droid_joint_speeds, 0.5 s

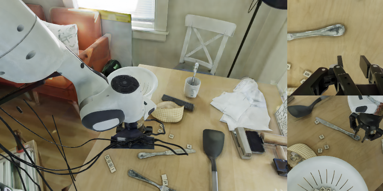R joints -17 12 15 -146 10 163 -67, 484 0 81, 11 11 -99, -84 55 -3, 35. Camera 322 -340 686, 37 62 -69, 86 -51 -1

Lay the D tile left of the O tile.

[0.62, 0.46, -0.46, 0.65, 0.04, 0.00, 1.29, 0.60]
